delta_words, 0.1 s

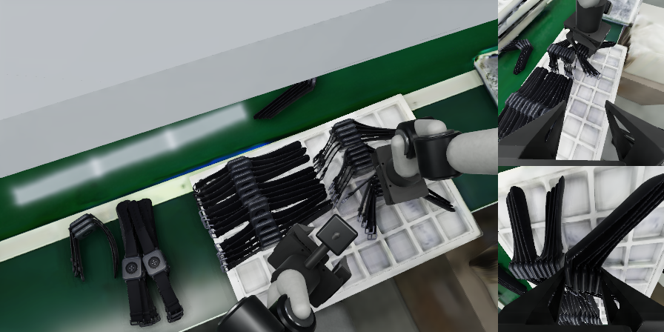R 262 819 252, -2 100 8, 24 9 -97, 50. L 124 730 116, 51 69 52, 71 0 -70, 64. Camera 891, 0 94 33, 100 0 0

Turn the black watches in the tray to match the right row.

R right 1 down 13 near 2 tipaway 0 close 5 L down 2 near 1 tipaway 0 open 1
